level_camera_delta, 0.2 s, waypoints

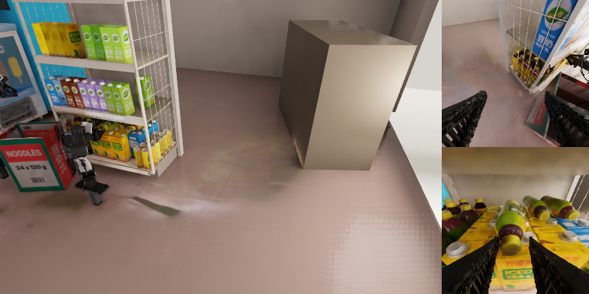R -819 840 1550, 37 7 93, 93 2 -37, 49. L -1387 618 1675, 71 48 51, 59 -1 -81, 93. Camera 1074, 0 53 85, 100 0 0

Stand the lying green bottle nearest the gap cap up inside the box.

R496506502498496497501 L500500500500500500501
